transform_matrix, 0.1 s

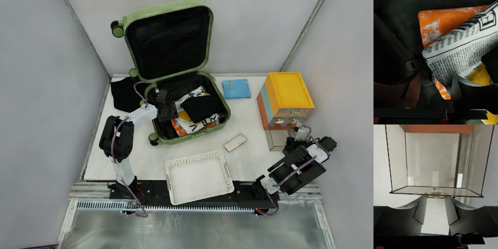R 202 -490 44, 64 6 -77, 7 -100 -2, 39. L 393 125 59, 49 -11 -86, 17 -96 21, 56. Camera -161 2 956, 49 3 -87, 1 -100 -3
right matrix: 0.768 0.067 0.636 0.202 0.039 -0.998 0.059 -0.490 0.639 -0.020 -0.769 0.044; gripper: 0.039
left matrix: 0.856 0.165 0.490 0.393 0.248 -0.963 -0.109 0.125 0.454 0.215 -0.865 0.059; gripper: 0.056

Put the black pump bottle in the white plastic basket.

right matrix: 0.827 0.022 0.562 0.181 0.015 -1.000 0.018 -0.494 0.562 -0.006 -0.827 0.046; gripper: 0.000
left matrix: 0.868 0.149 0.473 0.395 0.229 -0.966 -0.116 0.123 0.440 0.209 -0.873 0.043; gripper: 0.058
